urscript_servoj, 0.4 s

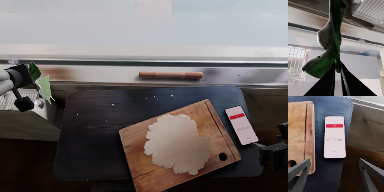R joints -57 82 -100 -70 80 -18 -29, 331 -528 99, 64 18 -75, 28 -96 1, 89. L joints -78 62 -89 -96 -61 -7 -39, 513 312 206, 62 23 -75, -35 94 -1, 9. Camera 170 -152 750, 45 6 -89, 5 -100 -5
servoj([-0.9963, 1.4279, -1.7432, -1.2191, 1.3939, -0.3169, -0.5119]) # right
rq_move(3) # right
servoj([-1.3621, 1.0900, -1.5532, -1.6839, -1.0668, -0.1243, -0.6732]) # left
rq_move(230) # left

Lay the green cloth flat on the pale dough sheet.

rq_move(0) # right
servoj([-1.4659, 1.1064, -1.6456, -1.9573, -1.1468, -0.0669, -0.7298]) # left
rq_move(241) # left
